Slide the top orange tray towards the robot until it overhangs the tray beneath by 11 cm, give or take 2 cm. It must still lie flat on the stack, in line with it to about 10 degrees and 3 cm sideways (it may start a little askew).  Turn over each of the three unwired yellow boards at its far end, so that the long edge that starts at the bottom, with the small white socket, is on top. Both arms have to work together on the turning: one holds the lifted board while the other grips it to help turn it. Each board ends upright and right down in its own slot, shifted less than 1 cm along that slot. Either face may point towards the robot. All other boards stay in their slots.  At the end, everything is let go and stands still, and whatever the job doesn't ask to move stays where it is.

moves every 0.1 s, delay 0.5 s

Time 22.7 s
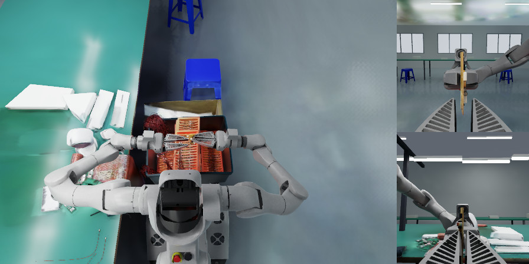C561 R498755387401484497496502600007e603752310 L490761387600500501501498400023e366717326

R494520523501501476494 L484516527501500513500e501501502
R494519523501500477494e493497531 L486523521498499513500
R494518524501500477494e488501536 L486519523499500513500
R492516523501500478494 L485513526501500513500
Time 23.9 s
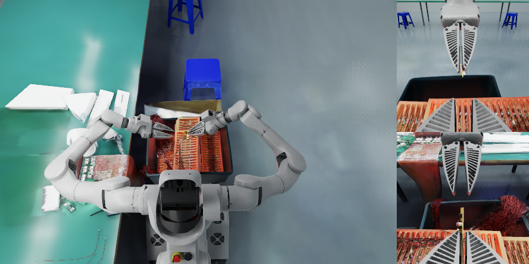C561 R494783410429570497499504600007e599739344 L469780409588547500501499400023e367712332

R490506531504500478494 L491508521501500510500
R489511527502500478494 L494505516500500507500
R489512526502500478494e431463528 L496502512500500504500e505490512
R490523520502499484494e446479515 L499500507e502488507
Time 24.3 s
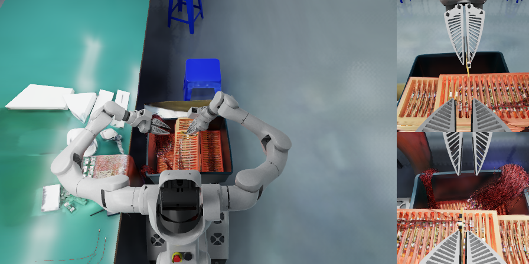C561 R492793416455589495500505600007e584731363 L463788418578563500501499400023e369714338

R490531517503499491494 L500492509
R493532506501500497494 L500493506
R496528499 L500497503
R499516500e497502500 L501498502
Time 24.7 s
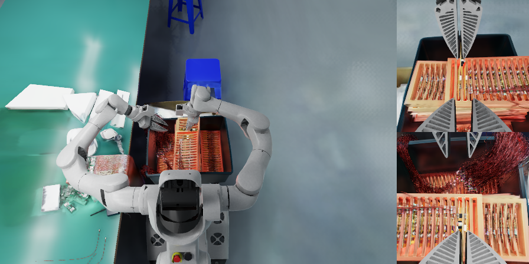C561 R491800426486599497502503600007e564720377 L459793424569572499501498400023e372713344

R500507500e499496501 L501498502e499493501
R499498503 Le499494501
R499498502 L499495504
hold
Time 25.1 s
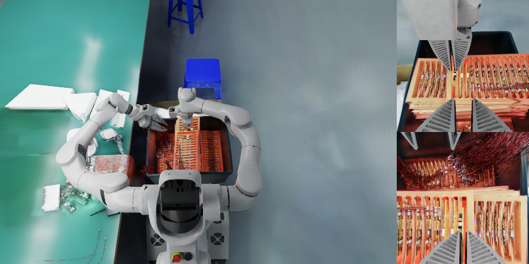C561 R488810431498600499502501600007e549718380 L459793425568573499500499400023e373711346

L500504497
L500503498
hold
hold
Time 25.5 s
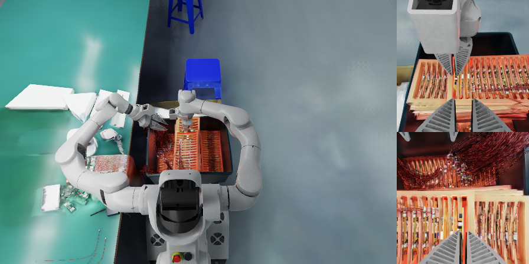C561 R488813431498600499502501600007e549718380 L459792426569573500501499400023e373710347

hold
hold
hold
R499502500
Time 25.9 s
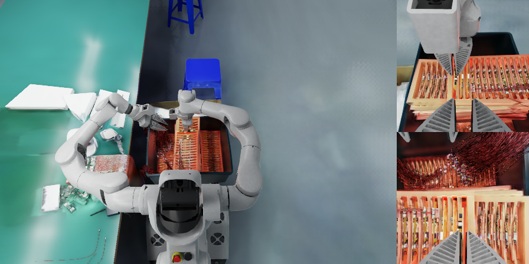C561 R488813431498600499502501600007e549718380 L459792426569573500501499400023e373710346

R499505500
R498506500
R499507499500499499494e497495501
R499507499e497494502
R498502504
R498502502
hold
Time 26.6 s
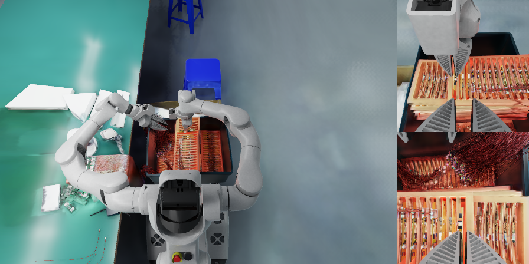C561 R488813431498600500502500600007e549718380 L459792426569573500501499400023e373709347

hold
hold
hold
hold
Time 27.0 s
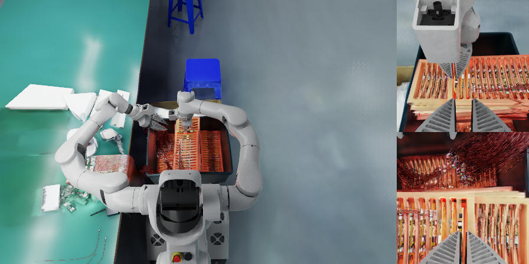C561 R487816431498600500501500600006e548717380 L459792426569573500501499400023e373709347

hold
R501503499
R501504500
R500505500
R500505500
R500500500
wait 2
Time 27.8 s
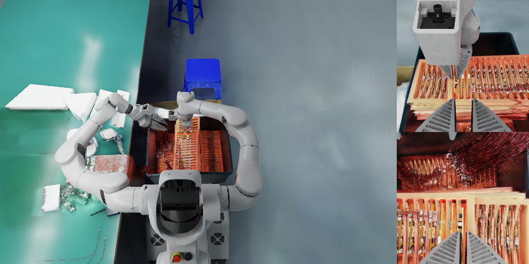C561 R487816431498600500501500600006e547718380 L459792426569573500501499400023e373709347

R501499499
R501498499
R501497499
R501496500
R501496501
R501496501
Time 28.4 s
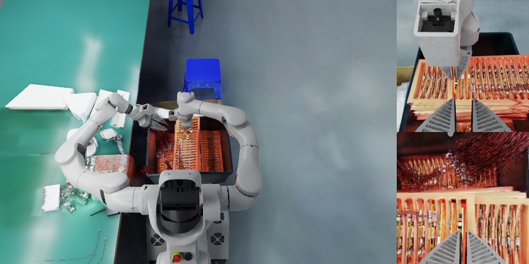C561 R487817431498600500501500600006e547718380 L459792426569573500501499400023e373709347

R500497503
R500497504
R500497504
R500497504
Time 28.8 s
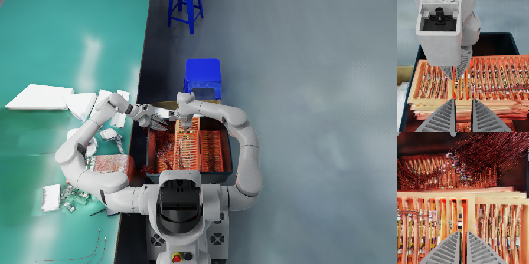C561 R487817431498600500501500600006e548718380 L459792426569573500501499400023e373709347

R500498504
R500498503
R500500503e501492502
R501502502e501493502
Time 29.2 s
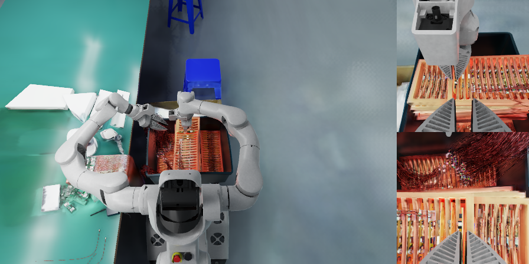C561 R487817432498600499501501600006e547718380 L459792426569573500501499400023e373709347

R499497504
R499497503
R499497502
R500497502
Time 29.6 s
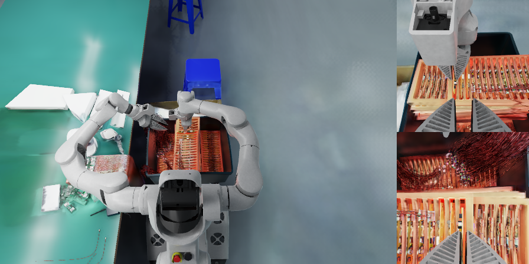C561 R487817432498600499501501600006e547718380 L459792426569573500501499400023e373709347

R500497502
R500498502
R501499502
hold
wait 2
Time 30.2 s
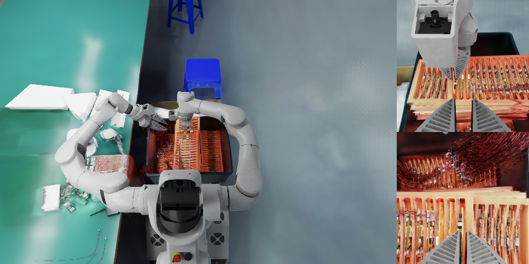C561 R487817432498600499501501600006e547716381 L459792426569573500501499400023e373709347

R500500501500500500514
R500500501500500500506
R500500500500500500505
hold
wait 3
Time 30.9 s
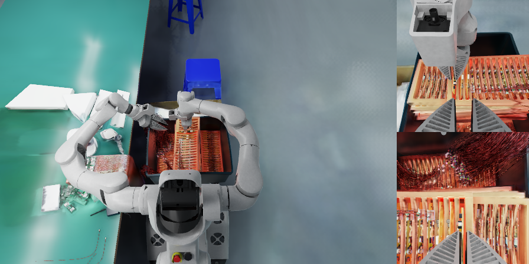C561 R487817432498600500501501600010e547716381 L459792426569573500501499400023e373709347

hold
R499494499
R499487497
R496491492
R494499486
R495508488
R497513490
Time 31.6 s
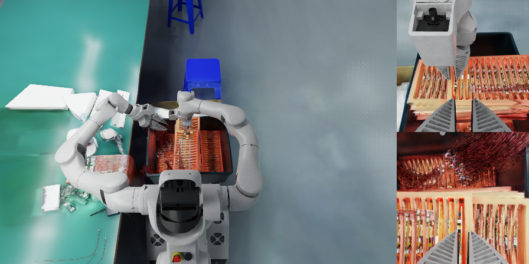C561 R487817432498600500501500600013e547716381 L459792426569573500501499400023e373709347

R498510494
R498505495
R498502497
R498502497
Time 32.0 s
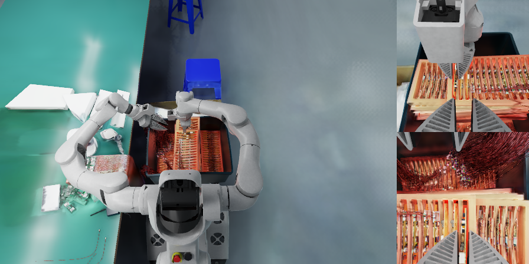C561 R486814430499600501500499600013e547715381 L459792426569573500501499400023e373709347

R498502497
R498502497
R498501497
hold
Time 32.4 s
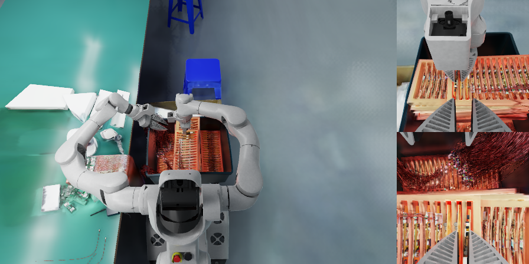C561 R486817429499600500501500600013e547716381 L459792426569573500501499400023e373709347

hold
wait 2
R500502500
R499504499
R499505499
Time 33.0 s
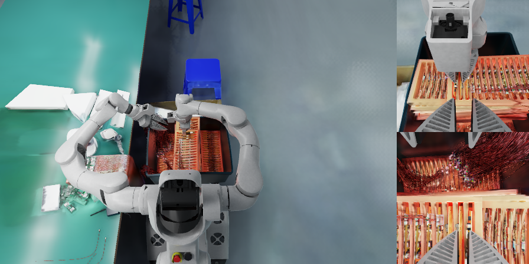C561 R485817428498600500501500600013e547717380 L459792426569573500501499400023e373709347

R499505500
R499505501
R499504501
R500503501
R500503501
R501503502
R501504502e501496501
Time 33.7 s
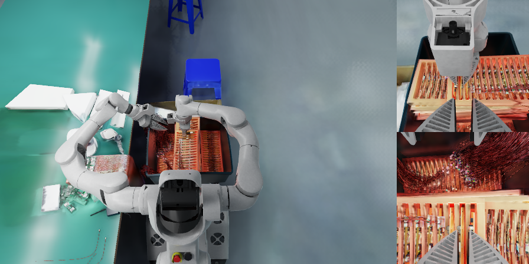C561 R485819428498600499501501600013e547718380 L459792426569573500501499400023e373709347

R500500500
R500500500
R500500500
R501499500
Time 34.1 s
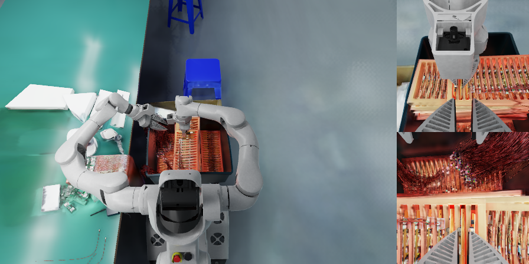C561 R485820427498600499501501600013e546718380 L459792426569573500501499400023e373709347

R501498500
R502497500
R502498500
R502499502500500500487
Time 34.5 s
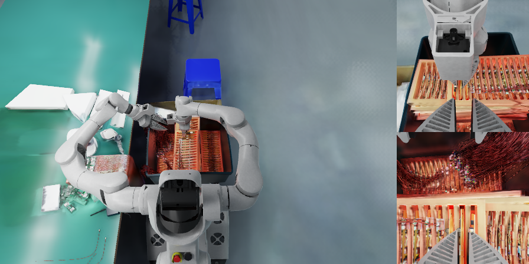C561 R485821428498600500501500600013e546717380 L459792426569573500501499400023e373709347

R502499503500500500487
R502499502
R502499502
R502499502
R502499502
R502499502
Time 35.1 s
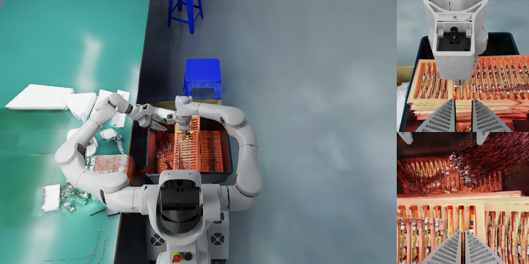C561 R485820427498600500501500600002e546717380 L459792426569573500501499400023e373709347

R502499502
R502499502
R501500502
hold
R501492501 L502498497500500499500
R500483500 L503496495500500497500
R500477500 L506494491500500495500
R499475499 L508493488500500494500
R500471495500500505499 L510491485500500493500
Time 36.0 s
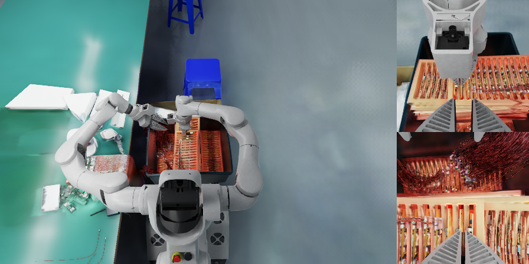C561 R485820428498600499501501600001e547716380 L459792426569573500501499400023e373709346

R500467491499500510499 L510490484500500492500
R506472489500500514499 L510490483499500492500e493495488
R508477486500500518499 L510491482499500491500e494495488
R509482482499501520499 L510487484501500491500
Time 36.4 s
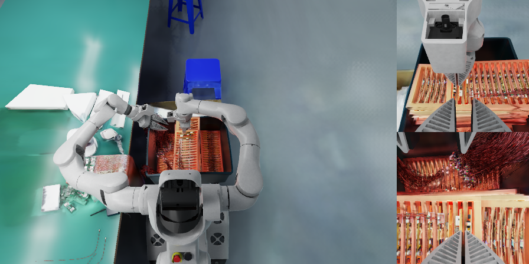C561 R486814428499600500501500600001e549713381 L460790424572569500501499400023e371709344

R510484481499501520499 L510488483500500492500
R510485480499501519499e559511464 L510491482499500492500
R510484480499501519499 L511489483500500491500
R509482482500501520499 L511489482500500491500
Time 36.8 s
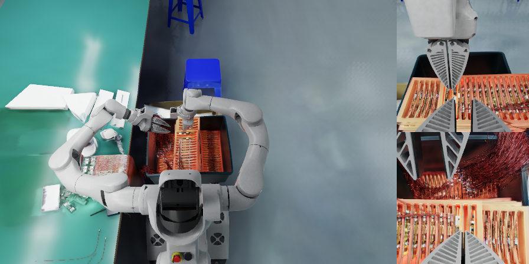C561 R485802425483599500500500600001e563710380 L465785418580561500501499400023e369709340

R509483481500500520499 L511489482499500491500
R509483480499500520499 L511489482499500491500
R508482480499500520499 L511489482500500491500
R508482480499501520499 L511490482500500491500
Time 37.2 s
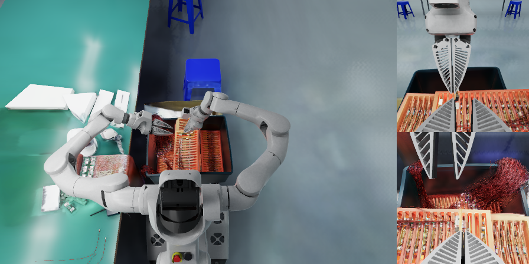C561 R488794418457590499500501600001e587714368 L469780412586550501501499400023e367708335

R508482479499501520499 L511490481499500491500
R508482479499500520499 L511490481499500491500
R508482480499500520499 L511490482499500492500e498508490
R509484480498500519499 L511490482499500491500e499509490
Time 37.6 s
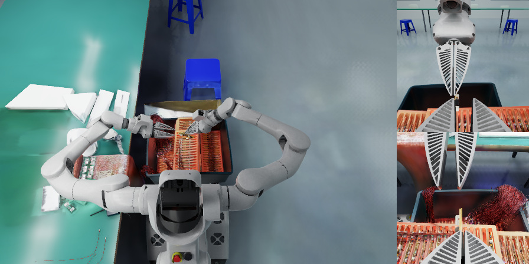C561 R490786411433575499499501600001e604717351 L473775406592539501502499400023e366708332

R508484480499500519499 L512495477497500491500
R508483481499500520499 L512491479499500491500
R508482480499500520499 L512488482500500491500
R508483480499500519499 L511489482499500491500
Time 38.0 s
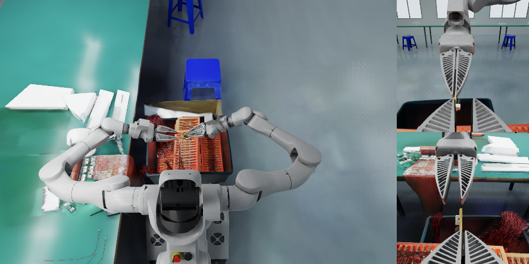C561 R492777404415553499499500600001e612720335 L477769401596527502502500400023e365708329

R507482480499500519499 L510490483499500491500
R507483481499500519499e497519490 L509492485499501493500
R506483480500499520499e495522492 L508492488499501494500
R504492480498499516499 L507493491499500495500e500510494
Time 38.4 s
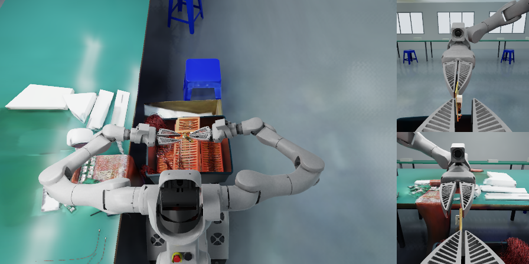C561 R495769397404527498498501600001e614722326 L482765394599515502502500400023e364711326

R502494486498500511499 L506495492499500496500e500509493
R501496493499500506499 L504504490498500498500
R500500496 L502502495
L501499498
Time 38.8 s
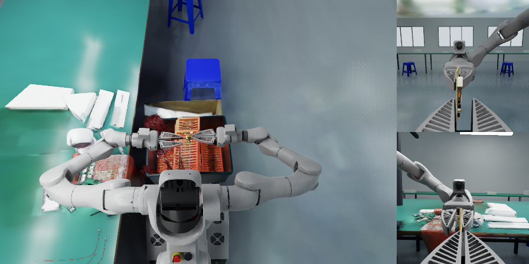C561 R498760391400500498498500600001e614727322 L485761389600505502502499400023e364713325

L501500498
hold
hold
L508500499
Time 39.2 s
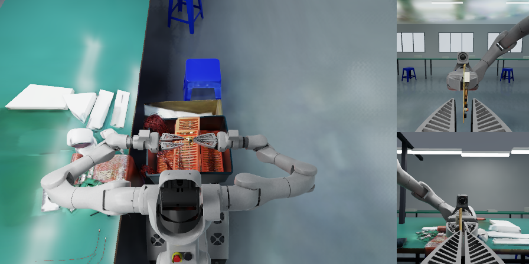C561 R499758387401487498498501600001e613731321 L486760387600501502502499400023e365715323

L516500500
L520500500
L521498501
L515499500
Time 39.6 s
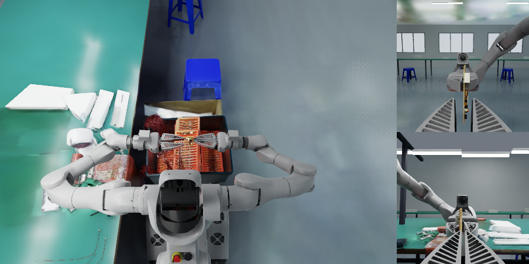C561 R499758387401487498497501600001e613731321 L486759387600501502502499400023e365715323

L509499500
L504500500499500500477e501507497
L502500500499500500477e501506496
R499501498 L502505497498500500494
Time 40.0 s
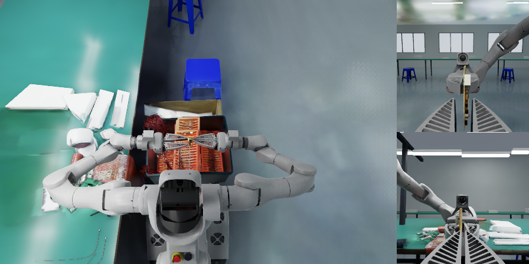C561 R499758387401487498497502600001e613731321 L492760387600501502502499400023e365717324

R499501498 L501504498498500501494
L501503499499500501494
L500503499
L500503499
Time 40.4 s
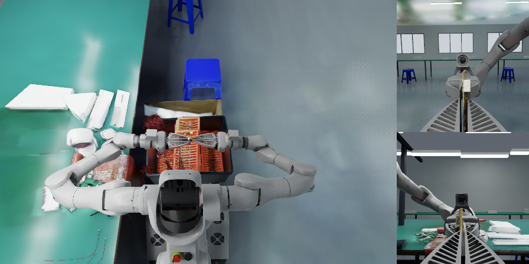C561 R499757387401486498498502600001e613731321 L495758387600501502502500400007e366719324

L500503499
L500503499
L500503499
L500503499
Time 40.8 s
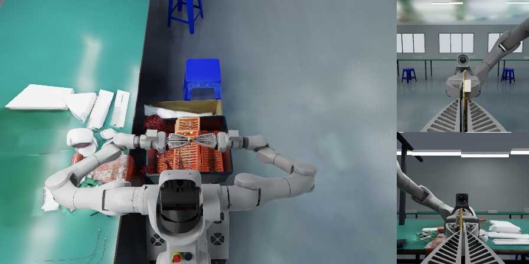C561 R499758387401487498498502600001e613731320 L495758387600501502502499400006e366720324

L500503499
L500503499
R499500499500500500523 L500503499
R499500499500500500523 L500503499
R499500499500500500518 L500503500
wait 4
R509502500
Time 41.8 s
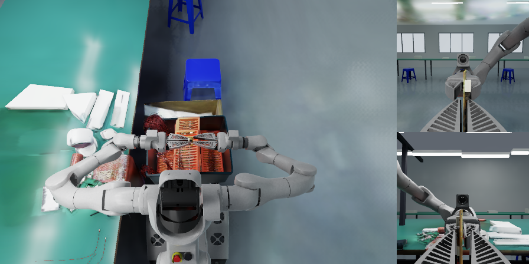C561 R499757387401486498497502600021e613731320 L495759387600501502502499400006e366720324

R517503500
R526506506500500497500 L493503503500501503494
R529510510500500494500 L485506506500501506494
R522514520500501489500 L487512516500500514494
R513517526500501484500 L493517523500499520494
R509518528501501482500 L497518525502500523494e500491504
